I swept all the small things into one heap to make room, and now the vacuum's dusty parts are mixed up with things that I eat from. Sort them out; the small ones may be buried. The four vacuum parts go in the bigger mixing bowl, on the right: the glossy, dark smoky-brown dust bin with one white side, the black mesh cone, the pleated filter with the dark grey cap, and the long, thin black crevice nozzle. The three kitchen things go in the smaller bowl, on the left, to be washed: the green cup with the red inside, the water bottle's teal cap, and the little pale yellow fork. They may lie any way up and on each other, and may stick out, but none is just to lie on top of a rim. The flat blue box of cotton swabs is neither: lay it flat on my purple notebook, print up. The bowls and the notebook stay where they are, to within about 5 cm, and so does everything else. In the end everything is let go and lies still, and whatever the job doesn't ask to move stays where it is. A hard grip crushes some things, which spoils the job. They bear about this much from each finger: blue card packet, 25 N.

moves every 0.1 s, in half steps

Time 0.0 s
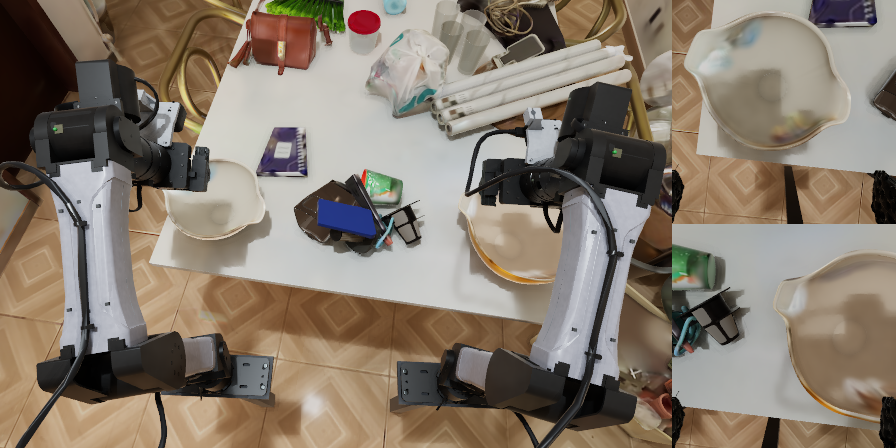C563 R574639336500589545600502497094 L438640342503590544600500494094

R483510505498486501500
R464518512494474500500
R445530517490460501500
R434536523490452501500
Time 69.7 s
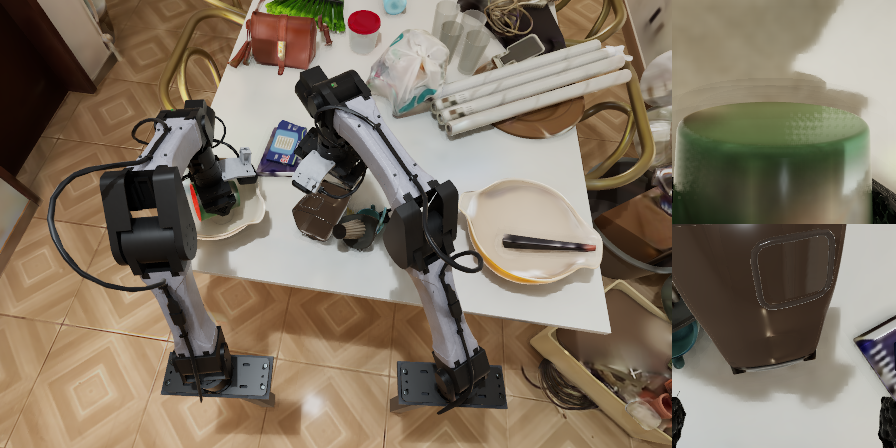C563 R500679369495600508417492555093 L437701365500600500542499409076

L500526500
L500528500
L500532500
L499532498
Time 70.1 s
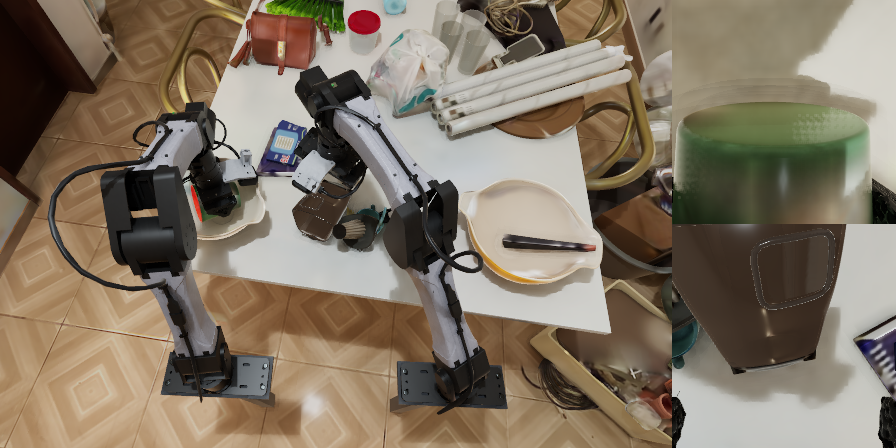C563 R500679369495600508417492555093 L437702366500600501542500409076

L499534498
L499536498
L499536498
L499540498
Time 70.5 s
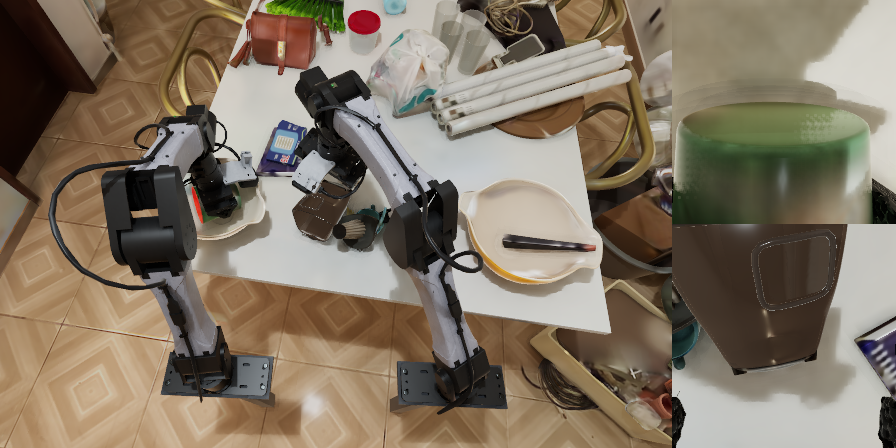C563 R500680369495600508417492555093 L437704366500600501542501409076

L499542496
L499542496
L501546496494500500500
L501548496494500500500
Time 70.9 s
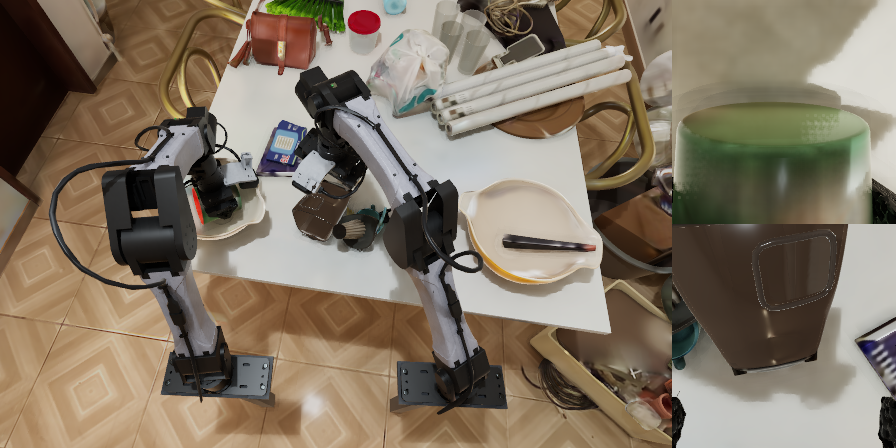C563 R500680369495600507417492555093 L437705366500600502542502409076

L500500500500500500500
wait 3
L501502502500500500515
L501502502500500500515
L501502502500500500510
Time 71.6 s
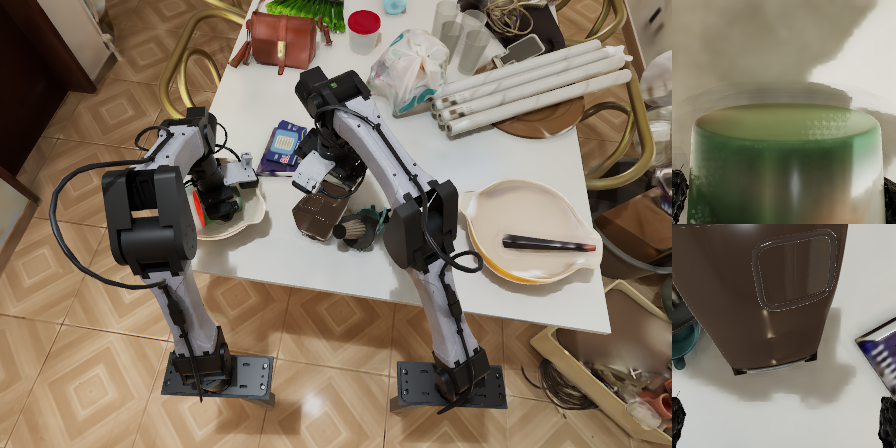C563 R500680369495600507417492555093 L437705366500600502542502409090

hold
hold
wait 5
R508528508493500498500 L500472500
R518556514488502493500 L500444500
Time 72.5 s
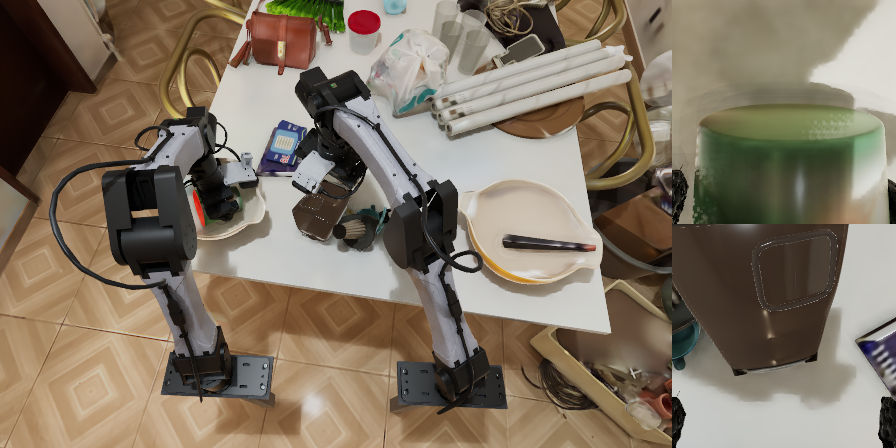C563 R500681369496600506417493555093 L437704366500600503542502409090

R521568517485502492500 L500428500
R519572516488502493500 L501410496
R519562516493502496500 L502400485
R514556515496500499500 L503390481
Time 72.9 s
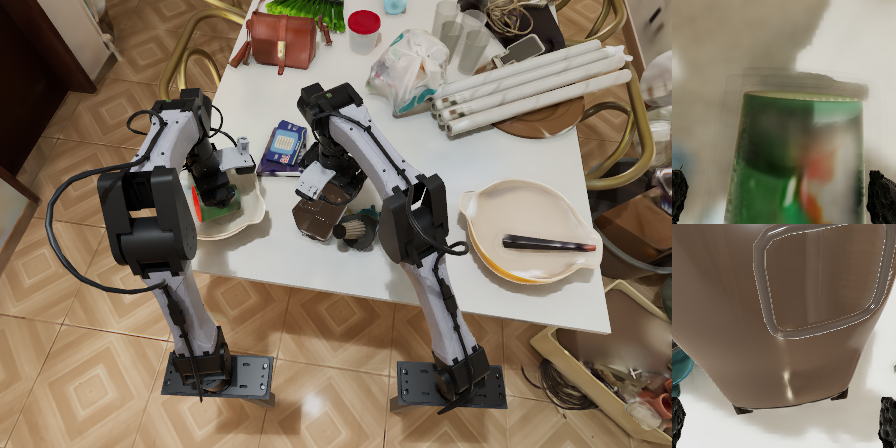C563 R502693370501600498418501557093 L437694370500600505542504410090

R510550514 L504384476
R506544513 L504386470
R504538513 L505396465494500500500
R503526512 L505418465491500498500
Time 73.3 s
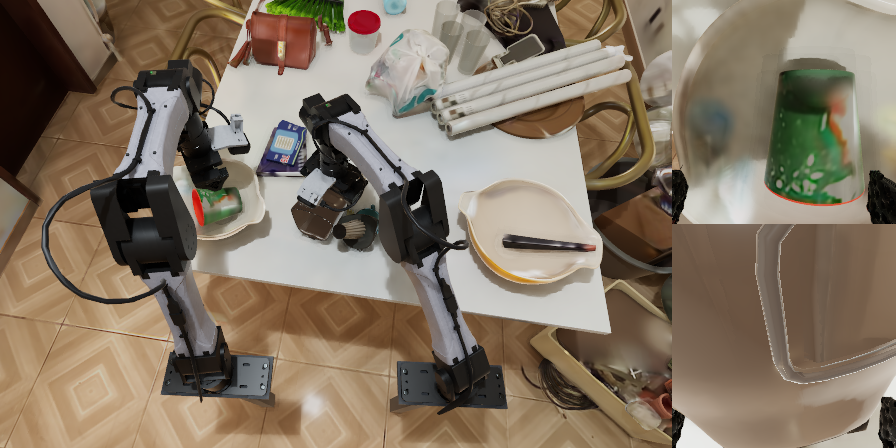C563 R502700371501600498418502557093 L436679371499600507543506410090

R505516509 L507432465494500500500
R507512504 L505442467496500499500
R510508499 L507450471498500499500
R512508497 L506450476500500500500
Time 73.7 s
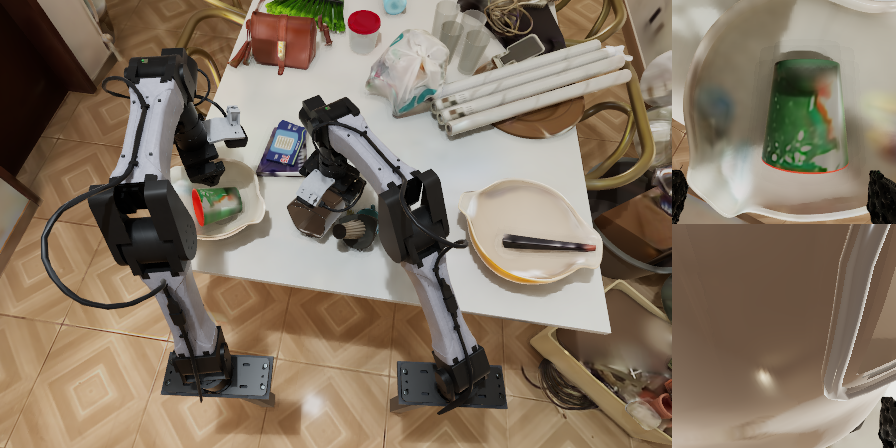C563 R501702372500600500418500557093 L436673369500600506543506410090

R513508496 L505452480502500499500
R513506494 L505454480504500501500
R514504492 L505458480
R514508492495498497500 L505462480
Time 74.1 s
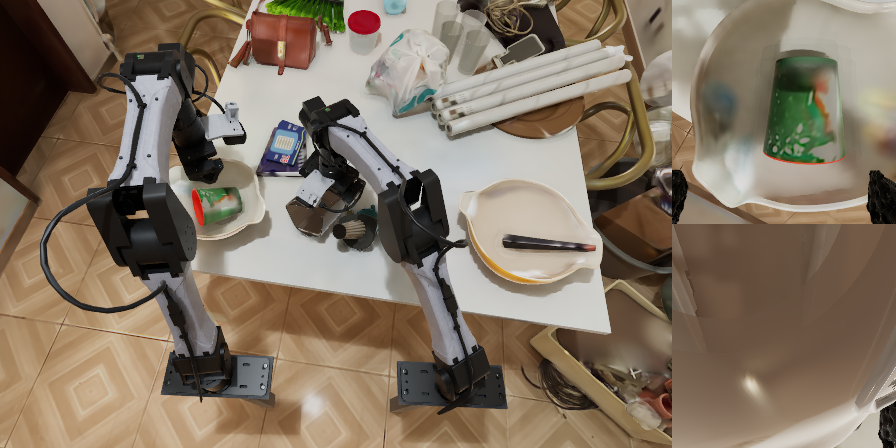C563 R501703372499600501418499557093 L436670369500600507543507410090

R514514492495498497500 L503466482
R516514491495498497500 L504470484
R516510491495498495500 L504472484
R520506490495498495500 L504472484
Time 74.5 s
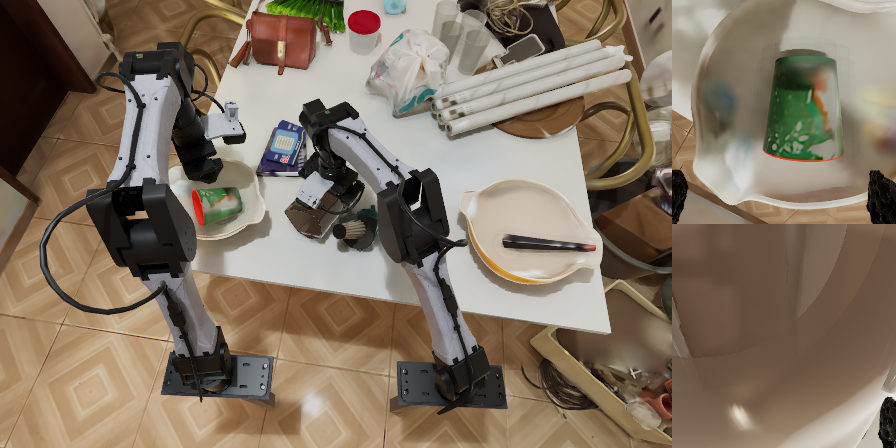C563 R500704372498600500418498557093 L436669369500600507543507410090

R521502492495498495500 L504472484
R517500493496498495500 L503474487
R514496498 L502482491
R513496496 L501494496
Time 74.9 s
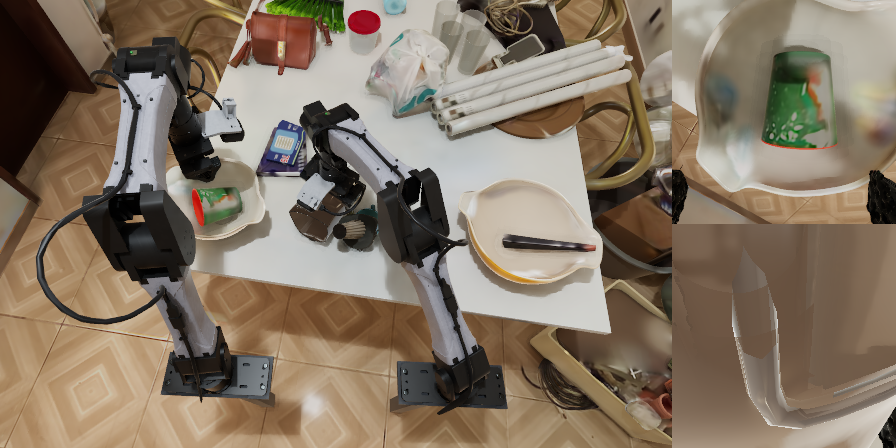C563 R501705372499600500418500557093 L437665367499600509543508410090

R512496497
R509496495 L500506500
R505496495 L498506501
R501496496 L499506502
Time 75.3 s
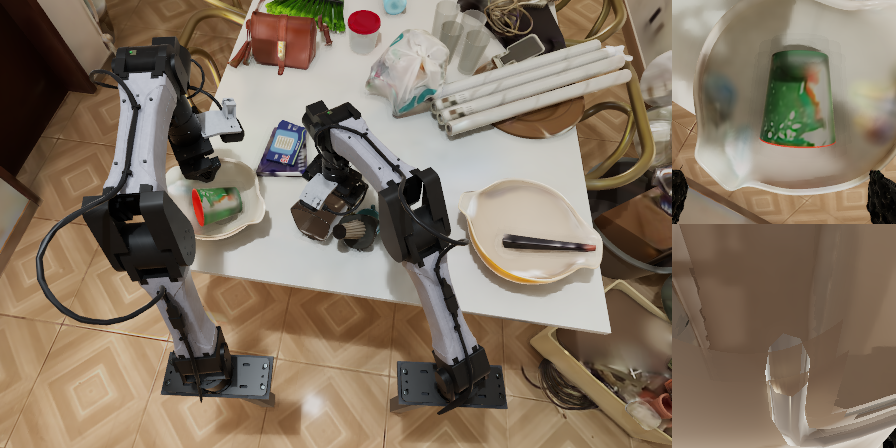C563 R503705371501600498417502556093 L437665367499600508543508410090

R499496498 L499506502
R498496499 L501506502
R498496501 L499506502
R496496501 L501506502
R498496501 L499506502
R496496501 L500504500
R496496501 L498504501
R498496501 L501504502
R498496501 L500504500
R498496501 L500504500
R498496501 L498504501
R499496502 L498504501
L501504502
R499496502 L501504502
R499496502 L500504500
R499496502501500502492 L498504501
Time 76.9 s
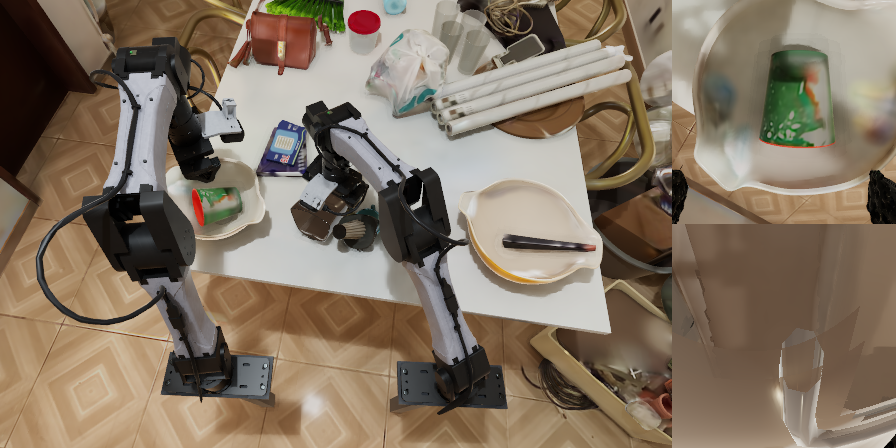C563 R503705371501600498417502556092 L437665367499600508543508410090

R499498502501500502492
R498498501501500502483
R498500501501500502483
R498500501500500500492
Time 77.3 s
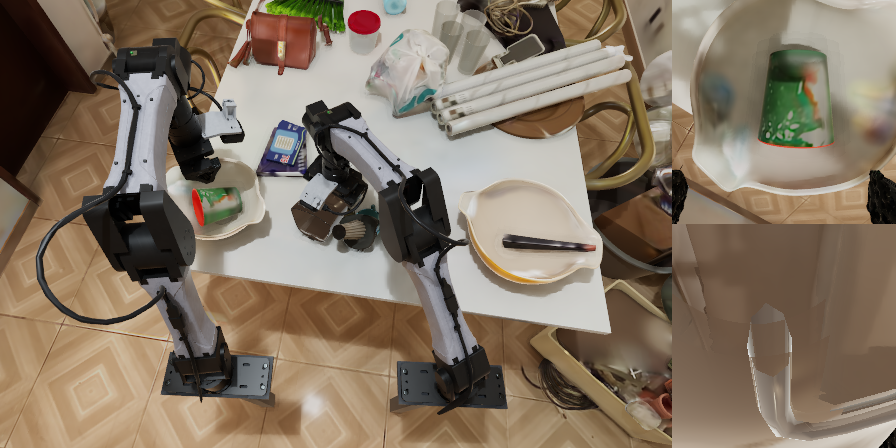C563 R503705371501600498417502556089 L437666366499600508543507410090

R498498501500500500492
R500498500500500500492
R501498502
hold
hold
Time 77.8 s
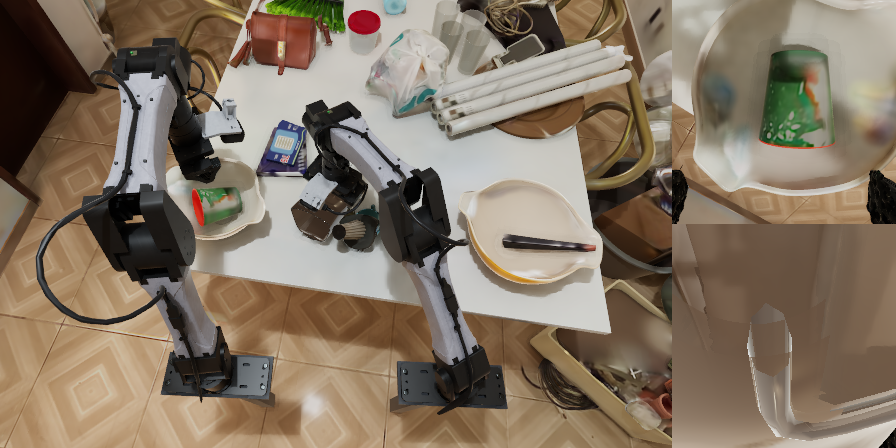C563 R503705371501600498417502556089 L437666367499600508543508410090

hold
hold
hold
hold
hold
hold
R500504500
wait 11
R494472502
R488442503
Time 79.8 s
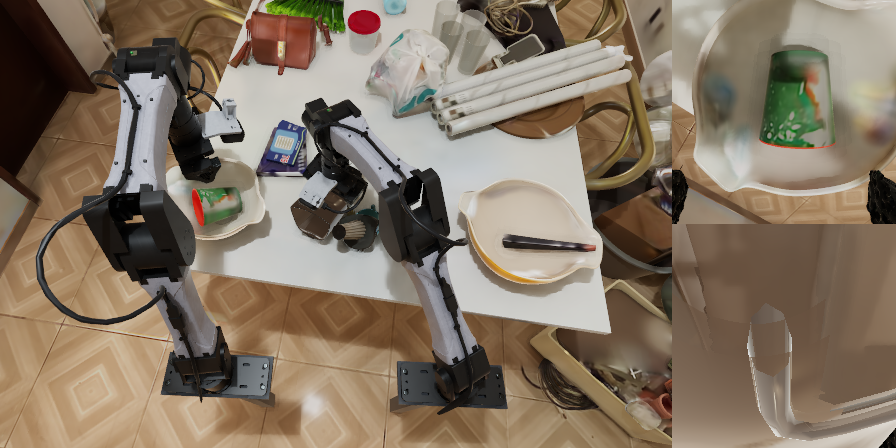C563 R502703372500600499417501556089 L437666367499600508543508410090

R488406503507500504490
R498386492510500506490
R507374481515502508490
R506346484525502514490
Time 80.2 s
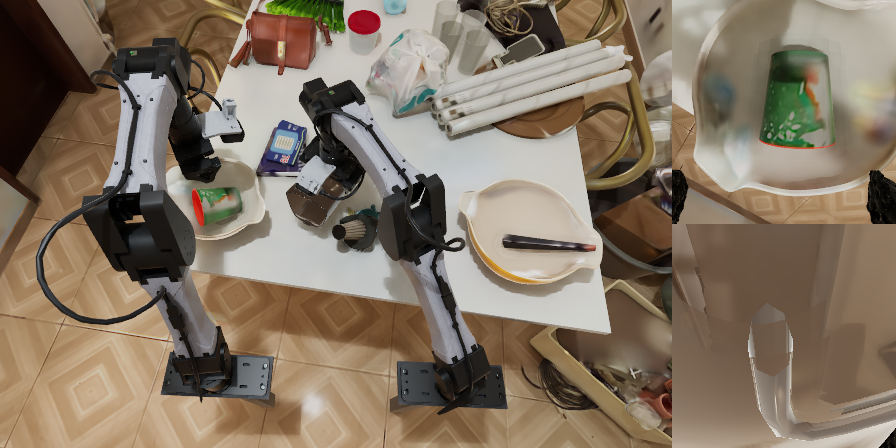C563 R501692374498600503417497556089 L437666367499600508543508410090

R521332486529512521490
R520360488524512520490
R532370487520522521490
R552420484503534520490
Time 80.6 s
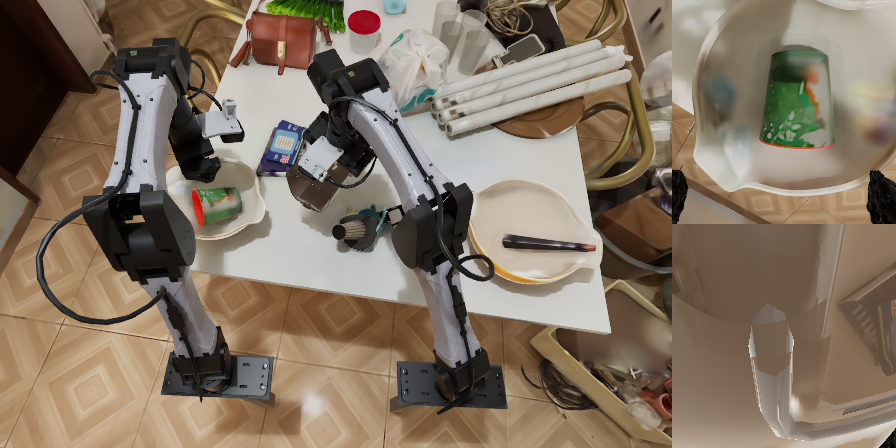C563 R504671373491598516421483559089 L437666367499600508543508410090

R567456479489544522490
R575472477484550523490
R570474474484552525490
R561468473487552527490
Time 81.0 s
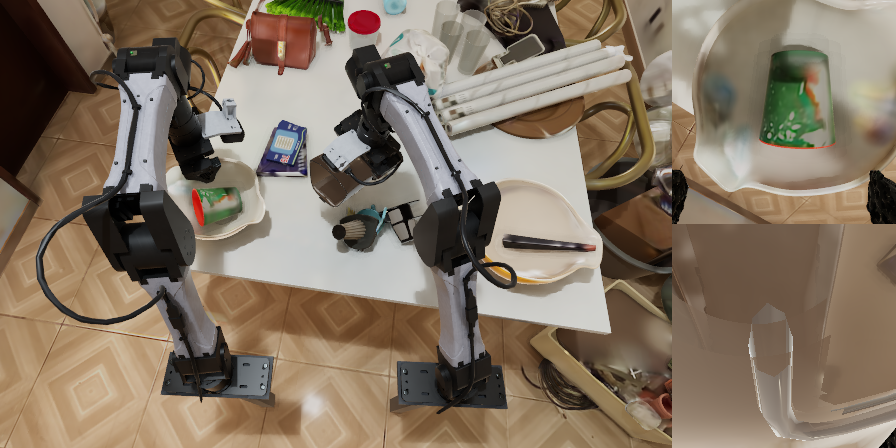C563 R518671372490599509439487578089 L437666367499600508543508410090

R557462472489552526490
R555462474491552527490
R559466473491554527490
R558468471495554528490
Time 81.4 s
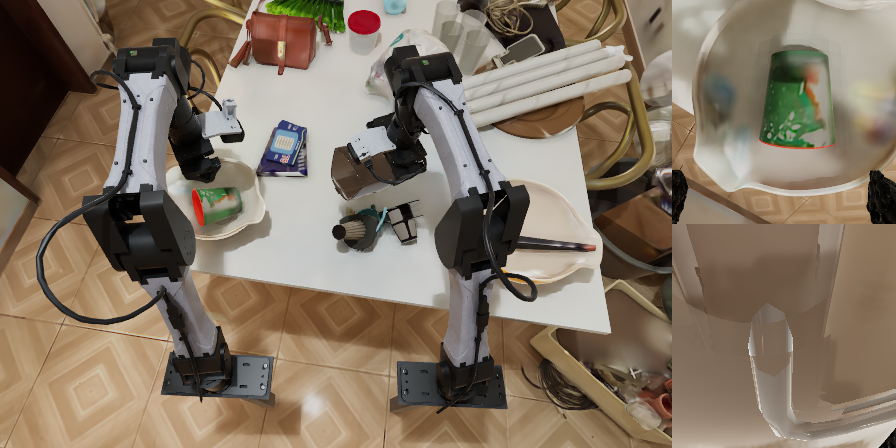C563 R531670368485599504462490592089 L437666367499600508543508410090

R558468476502554531490
R553466483511552532490
R553464496518552534490
R552466502522552533490
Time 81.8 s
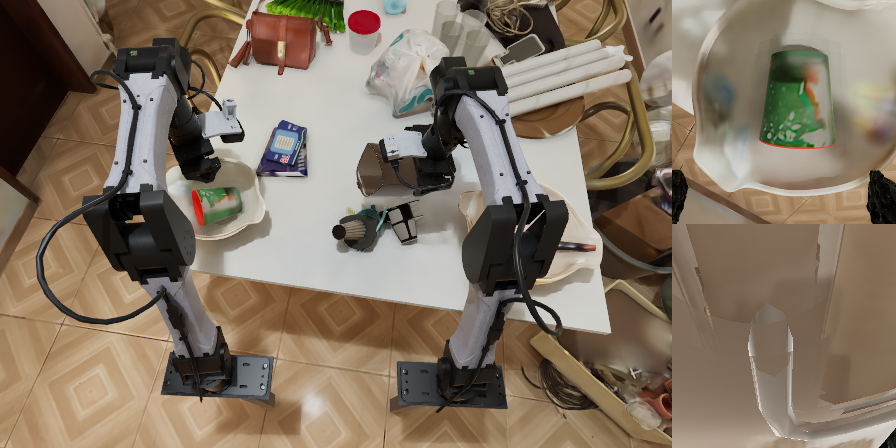C563 R544669363478597505490492599089 L437666367499600508543508410090

R552468506522552533490
R552470508524552533490
R552470508524552533490
R556468507526550532490
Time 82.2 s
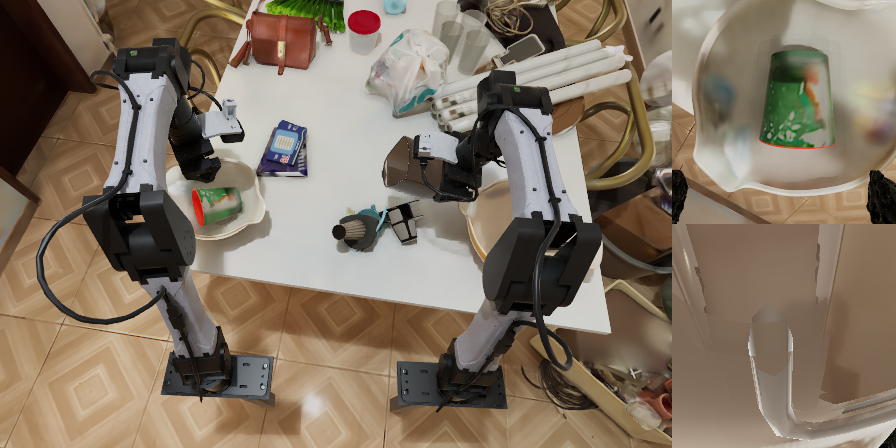C563 R555670360472595513515491598089 L437666367499600508543508410090

R557466509527550532490
R557466511527550532490
R559466511529550531490
R559466511529548531490
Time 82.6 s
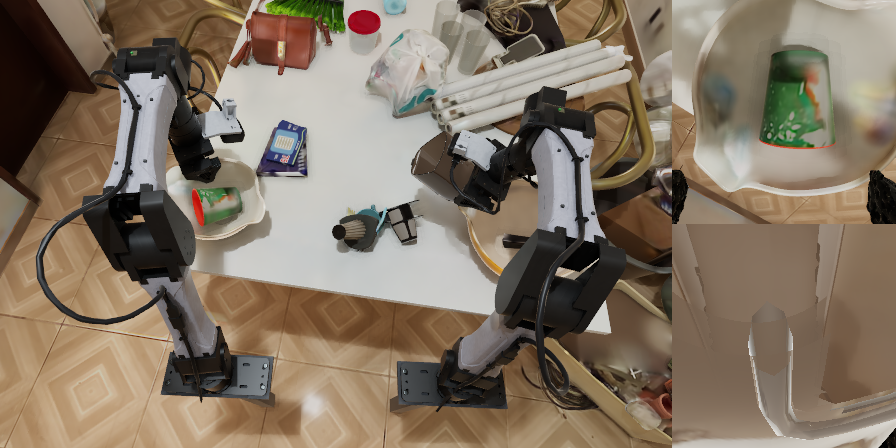C563 R570670357467591526546492588089 L437666367499600508543508410090

R563466510531548529490
R563464511531546529490
R565464511533546528490
R567462510535546528490
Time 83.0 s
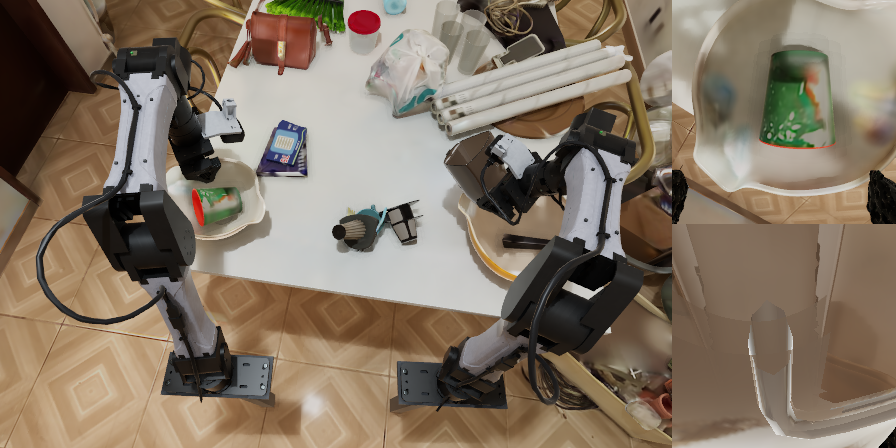C563 R582670355466587537567494574089 L437666367499600508543508410090

R567462510535546528490
R570460512536546525490
R572458513538544525490
R570474514537542523490
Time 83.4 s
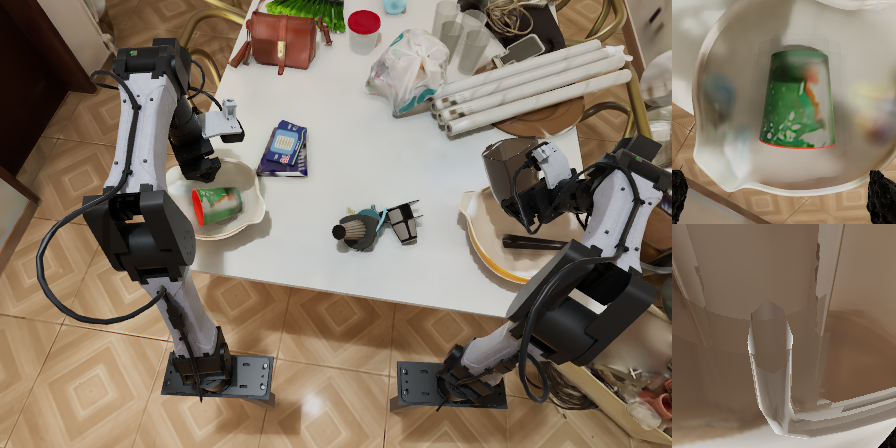C563 R597671352469580552586501550089 L437666367499600508543508410090

R566490513539538520490
R547492518535528515490
R527506524533516507490
R515516531534506501490
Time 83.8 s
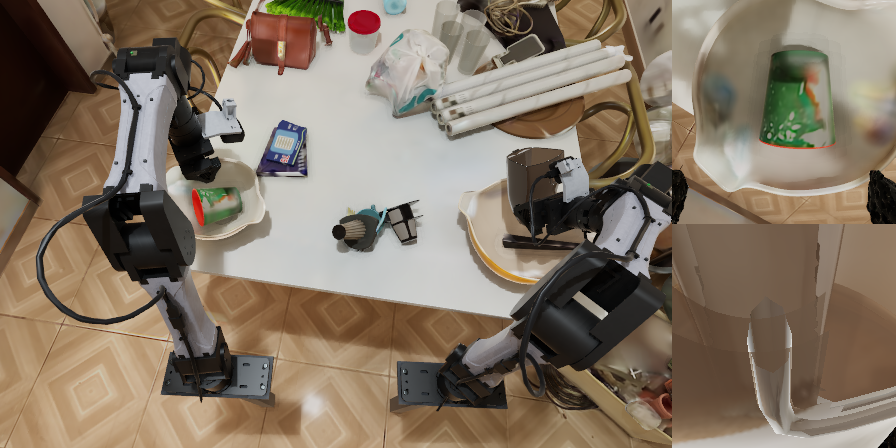C563 R604676350472576559593506536089 L437666367499600508543508410090

R507528527529502500490
R509526526529502498490
R512504530528500496490
R510504530526500497490
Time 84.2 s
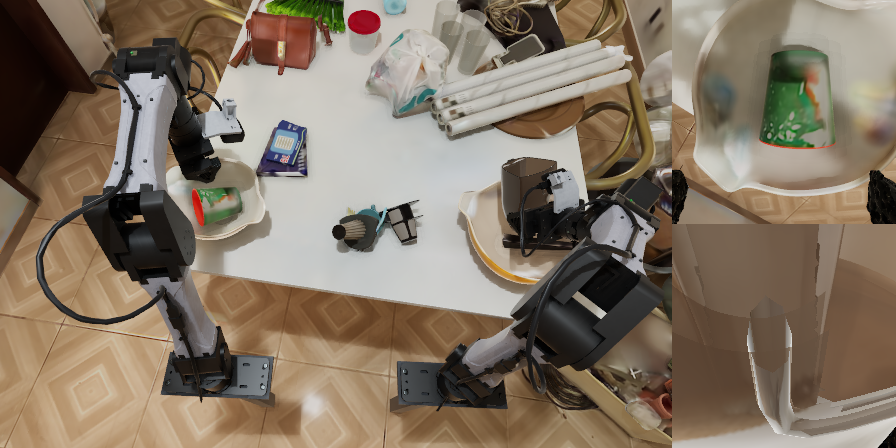C563 R605684350473574562594505534089 L437666367499600508543508410090

R507504527524498497490
R504510524522498498490
R502510522521498500490
R504504522521498500490
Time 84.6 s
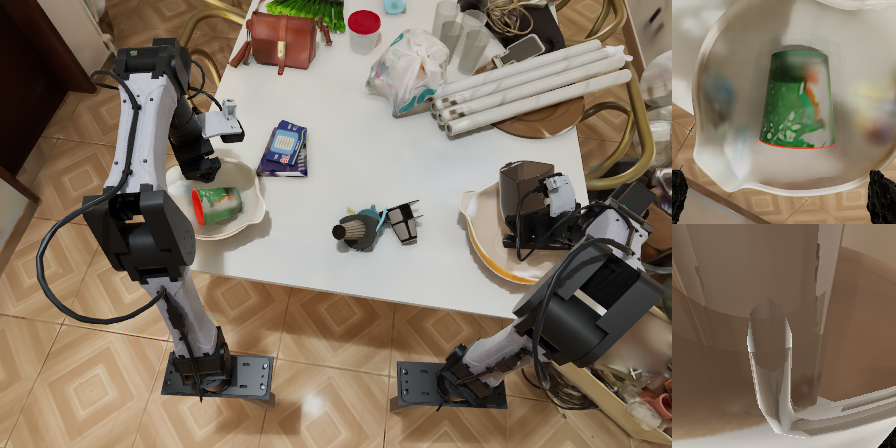C563 R605689351474573563594504534089 L437666367499600508543508410090

R502500522521498500490
R502500522521498500490
R501502520521498500490
R500500521521498500490
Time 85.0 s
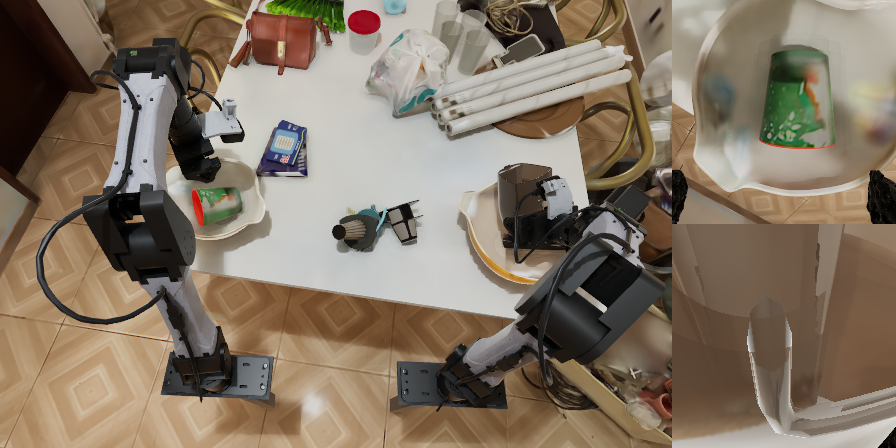C563 R605691351474573563594504534089 L437666367499600508543508410090

R499494519521498500490
R500486521521498500490
R500484521521498500490
R499482519521498500490
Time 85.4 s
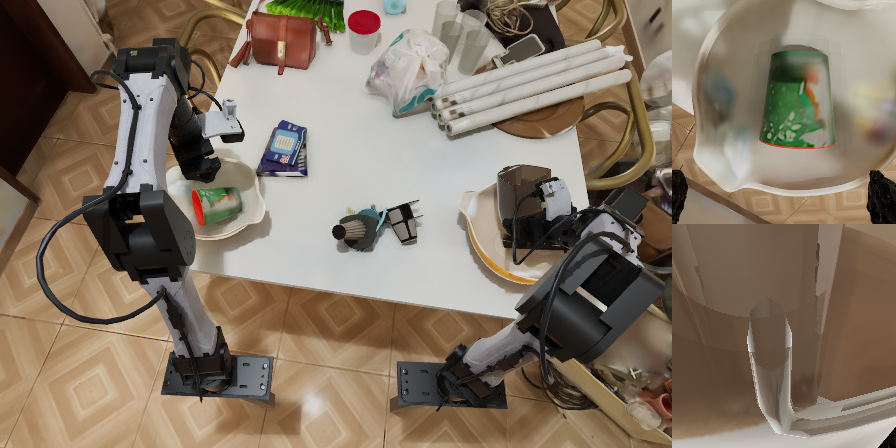C563 R605692351474573564594503534089 L437666367499600508543508410090

R499484519519496501490
R500482516517496502490
R504480515516498498490
R504486513512498497490
